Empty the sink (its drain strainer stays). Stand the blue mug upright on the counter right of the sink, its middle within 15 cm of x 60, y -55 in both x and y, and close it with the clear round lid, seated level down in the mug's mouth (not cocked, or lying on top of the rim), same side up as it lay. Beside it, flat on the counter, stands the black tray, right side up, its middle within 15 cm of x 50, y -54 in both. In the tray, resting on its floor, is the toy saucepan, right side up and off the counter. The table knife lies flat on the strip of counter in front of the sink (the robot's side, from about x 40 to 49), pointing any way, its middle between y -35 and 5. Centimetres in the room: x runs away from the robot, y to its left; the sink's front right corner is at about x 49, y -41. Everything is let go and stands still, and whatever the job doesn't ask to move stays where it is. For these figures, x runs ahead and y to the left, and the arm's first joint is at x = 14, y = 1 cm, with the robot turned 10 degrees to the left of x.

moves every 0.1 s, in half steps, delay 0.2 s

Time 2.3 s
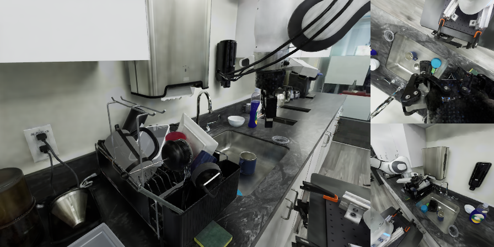C521 R569556389514598512475515404088e651444319

R524554579498480504500
R522546565498484504500
R522548567498484504500
R520550569498482504500
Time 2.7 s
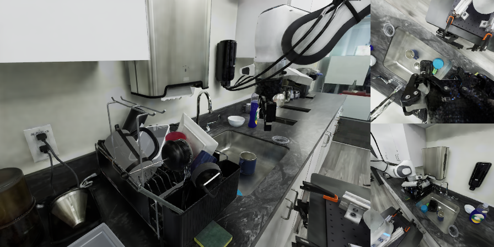C521 R572563398512599511483513402088e646443324

R524554579496482504500
R522544567498484502500
R520544571498484502500
R518546577498482502500
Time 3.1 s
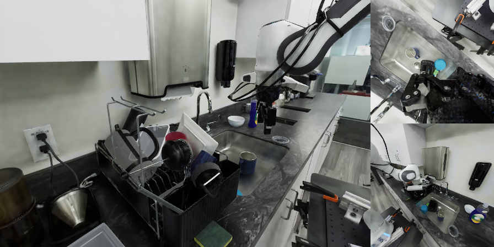C521 R575570407509599509489510401088e641442330

R519550587498482502500
R516542573498486502500
R516546575496486502500
R514548577496484504500
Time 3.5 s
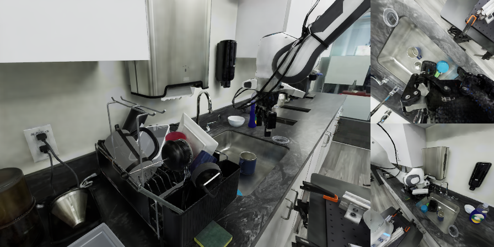C521 R579576414508599508496509400088e636442336

R517554585496482506500
R514544573496486504500
R516548575496486504500
R516550577498484504500
